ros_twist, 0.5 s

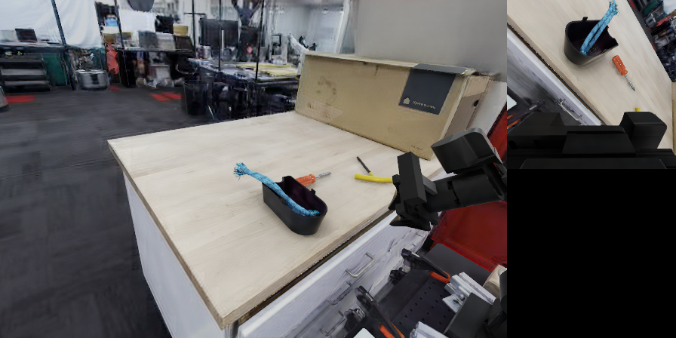R 248 13 57, 70 8 -71, 60 -62 51, 36. Camera 98 558 393, 69 -55 -48, -59 -80 8

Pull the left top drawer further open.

twist: {linear: {x: -0.024, y: 0.005, z: -0.135}, angular: {x: -0.43, y: 0.03, z: 0.50}}
gripper: {position: 0.037}
